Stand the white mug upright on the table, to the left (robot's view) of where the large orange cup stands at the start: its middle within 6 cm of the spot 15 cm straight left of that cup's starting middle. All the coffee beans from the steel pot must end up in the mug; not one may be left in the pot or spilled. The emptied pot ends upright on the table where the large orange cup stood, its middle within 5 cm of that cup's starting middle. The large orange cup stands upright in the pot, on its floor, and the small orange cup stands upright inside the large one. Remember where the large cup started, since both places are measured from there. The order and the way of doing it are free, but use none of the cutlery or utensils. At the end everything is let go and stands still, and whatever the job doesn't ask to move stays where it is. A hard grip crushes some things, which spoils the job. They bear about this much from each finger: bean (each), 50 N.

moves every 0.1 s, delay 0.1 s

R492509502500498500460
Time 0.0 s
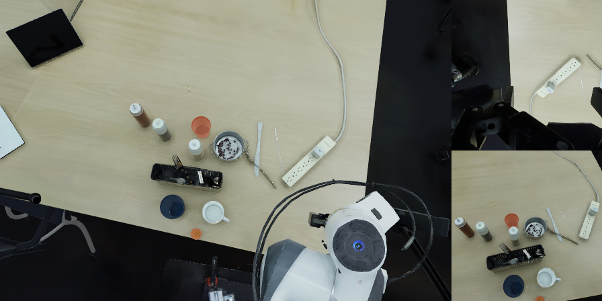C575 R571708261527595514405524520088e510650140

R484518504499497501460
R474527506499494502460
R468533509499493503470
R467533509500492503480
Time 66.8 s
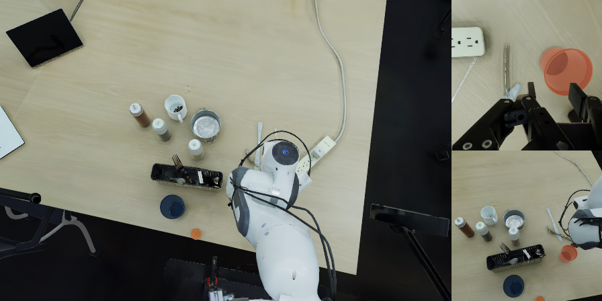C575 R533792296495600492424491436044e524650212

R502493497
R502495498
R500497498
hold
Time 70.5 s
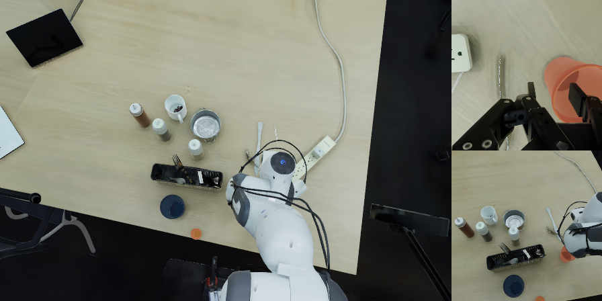C575 R533809294494600493423490437044e525657222

R497500503
R497499503
R497499503
R497500502
hold
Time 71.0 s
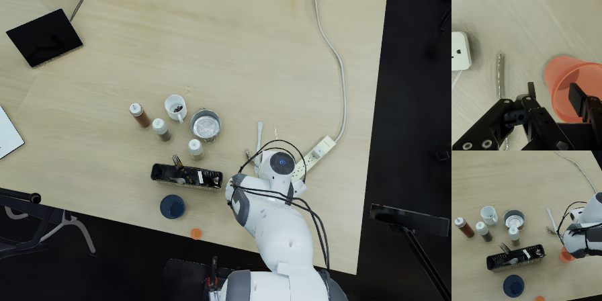C575 R532809294493600493423491437044e525657222

hold
hold
R502500499
hold
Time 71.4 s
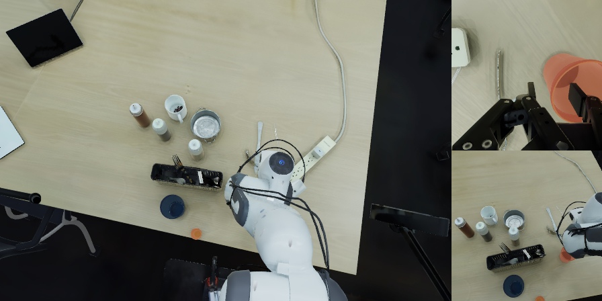C575 R532809294493600494423491437044e525657222

hold
hold
hold
hold
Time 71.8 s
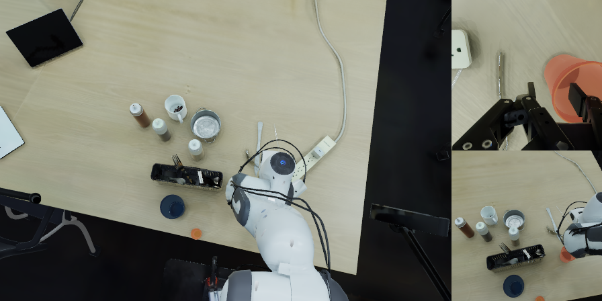C575 R532809294493600494423491437044e526657222

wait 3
R500500499499500500460
R500500500499500500460
R500500500499500500460
R500500500500500500471
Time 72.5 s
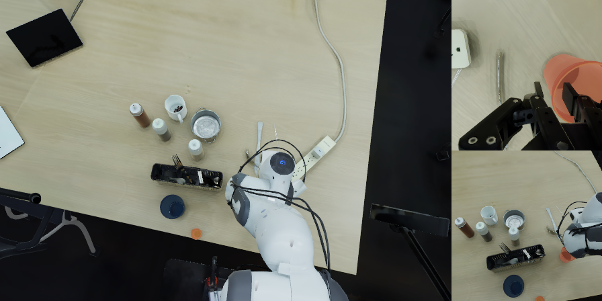C575 R532809294493600494423490437024e526657222

R500499500500500500481
R500499500500500500491
R499488503500500500495
R498477507500500500495
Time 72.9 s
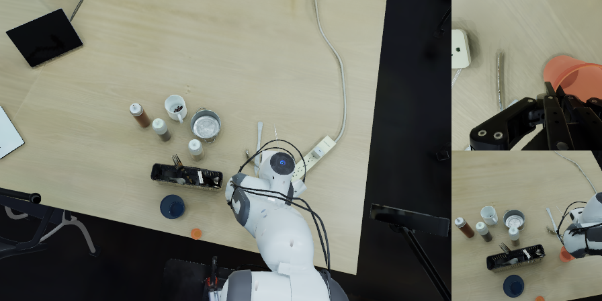C575 R532809294493600494423491437005e526657222

R493471519499500500495
R488467529
R485468537
R482472540
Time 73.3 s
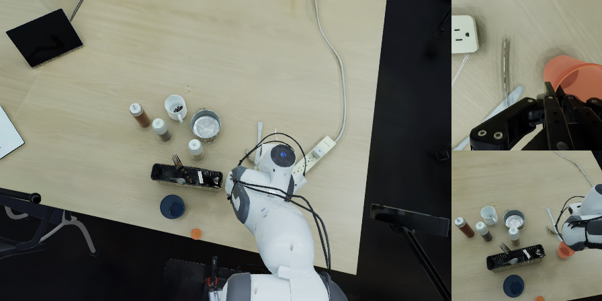C575 R530803300492599494424490436005e525656222

R481477541
R482482543
R488490532
R488493533498501498495
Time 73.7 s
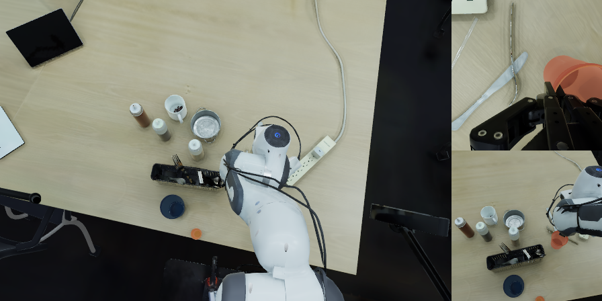C575 R524795312491599495424490436005e524657223

R486493534498501498495
R483490540498501497495
R487492532498501497495
R484492533498501497495
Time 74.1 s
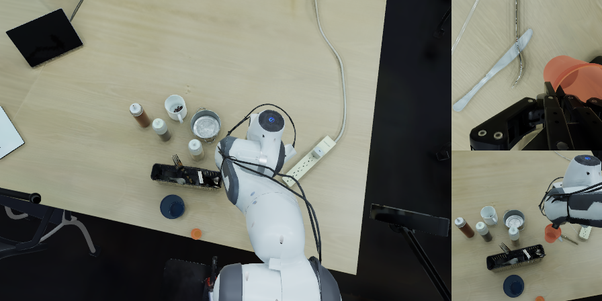C575 R520792321490599495424489436005e523660227

R482492534498501497495
R479490539498501497495
R484493531498501497495
R481494533499501497495
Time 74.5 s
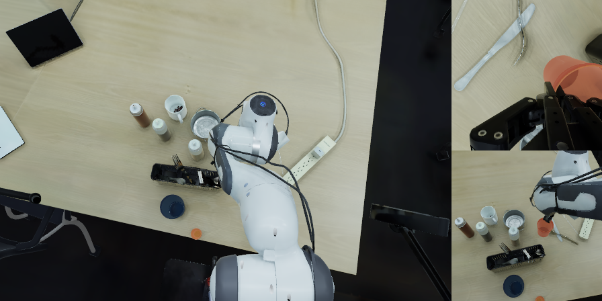C575 R514789330490599494424489436005e521664231

R480495534499501497495
R476494538498501496495
R481496531498501496495
R479498533499501496495
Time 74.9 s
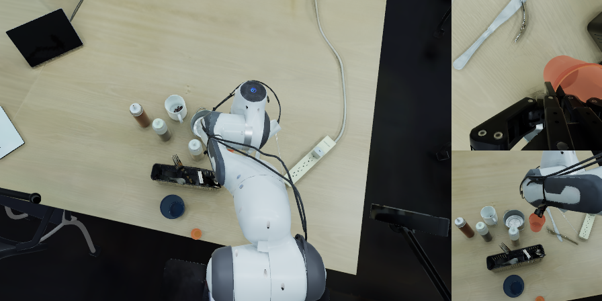C575 R507787339490599494424488436005e519668236

R477500535499501497495
R474499539499501497495
R480500531499501496495
R480502532499501496495
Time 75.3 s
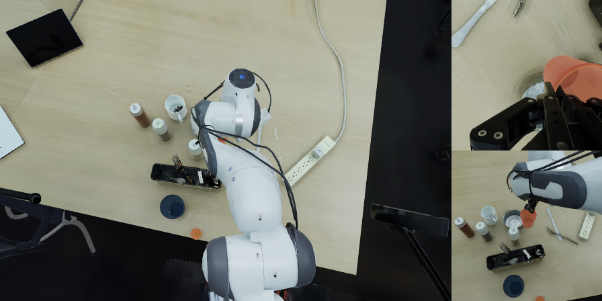C575 R500786347489599494424488436005e517674241

R481504531499501496495
R481504532499501496495
R482504530499501496495
R486504525499501496495
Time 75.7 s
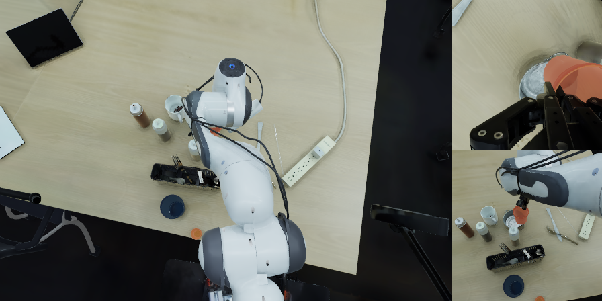C575 R493787355490599494424488436005e514683246

R489504522499501496495
R491505518499501496495
R493504516500502496495
R493504514500502496495
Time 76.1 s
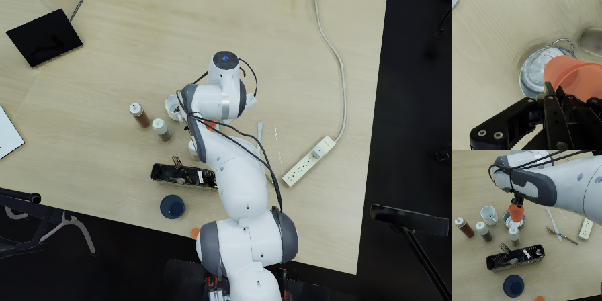C575 R490788360489599493424487436005e512689249

R494504512500501496495
R494503511500501496495
R494503511500501496495
R495502509500501496495
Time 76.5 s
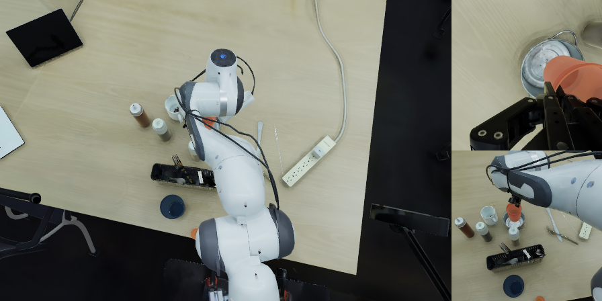C575 R488789362489599493424487436005e511694251

R496501507500501496495
R498500505500501496495
R499500504499501496495
R500499503499501496495
